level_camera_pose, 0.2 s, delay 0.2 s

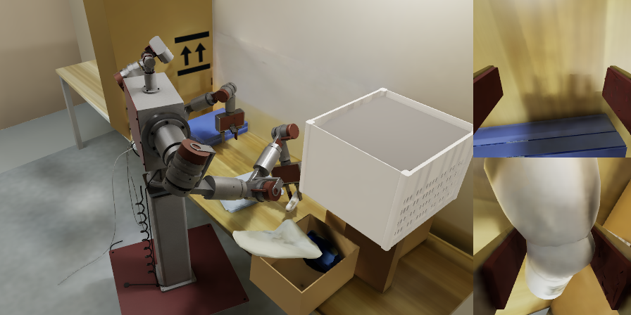R 261 1215 1459, 28 87 -41, 77 -46 -44, 40. L -37 1204 1937, -2 100 3, -86 -1 -51, 69. Camera 1308, 0 56 83, 100 0 0
R565804615528587459577454456040 L491801734498600503414499449069

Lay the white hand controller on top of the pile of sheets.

R544804633545587478589454499000 L491801734498600503414499450070
